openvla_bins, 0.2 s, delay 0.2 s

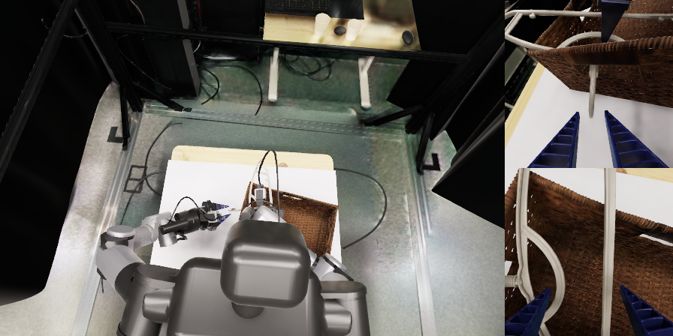R 55 177 1341, 9 -9 99, 99 -10 -10, 81. L -102 180 1362, 81 -15 56, 19 98 -1, 32. Camera 1400, 2 -41 -91

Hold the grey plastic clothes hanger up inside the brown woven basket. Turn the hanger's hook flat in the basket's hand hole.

129 127 132 127 128 128 199 132 128 130 128 128 128 79
